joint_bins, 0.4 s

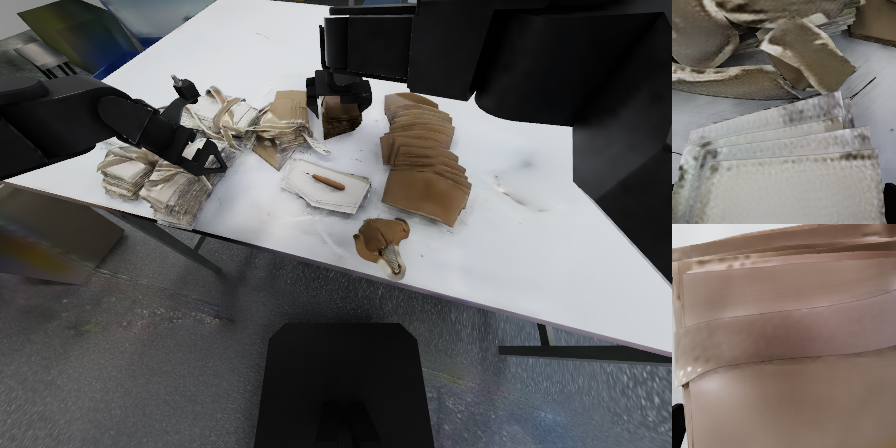R joints -86 -2 100 -50 -105 -47 60, 730 23 27, 26 2 -97, 7 -100 -1, 98. L joints 75 -67 -88 105 82 9 -55, 562 307 32, 37 -21 -90, -50 -86 -1, 100. Torso joints 92. Base. Camera 217 25 355, 50 0 -87, 0 -100 0

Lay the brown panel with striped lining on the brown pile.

105 129 128 116 126 117 148 247 148 128 136 131 141 128 98 255 128 128 128 128
